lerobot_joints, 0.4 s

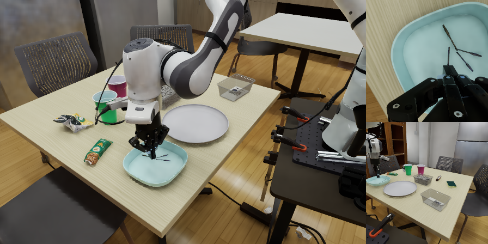R joints -9 49 41 -105 -44 136 -99, 546 308 55, -1 1 -100, -46 -89 0, 3. Camera 215 790 583, 35 -74 -58, -91 -42 -1
{"j1.pos": -9.0, "j2.pos": 48.7, "j3.pos": 40.6, "j4.pos": -105.3, "j5.pos": -44.3, "j6.pos": 135.6, "j7.pos": -98.5, "grip.pos": 4}

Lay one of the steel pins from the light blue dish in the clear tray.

{"j1.pos": -9.2, "j2.pos": 47.1, "j3.pos": 40.4, "j4.pos": -107.0, "j5.pos": -44.2, "j6.pos": 136.1, "j7.pos": -98.2, "grip.pos": 0}
